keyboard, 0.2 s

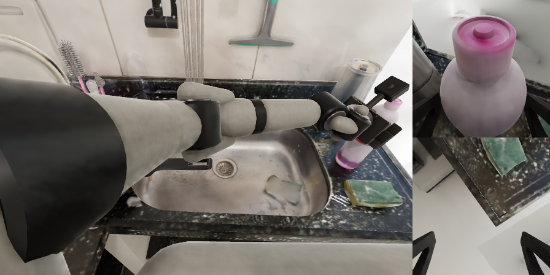R 522 322 162, -15 98 13, 61 -1 79, 89. L 444 356 398, 85 41 31, 34 0 -94, 85. Base. Camera 682, 1 72 70, 100 -1 0

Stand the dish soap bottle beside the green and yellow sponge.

L> d1 r1 s1
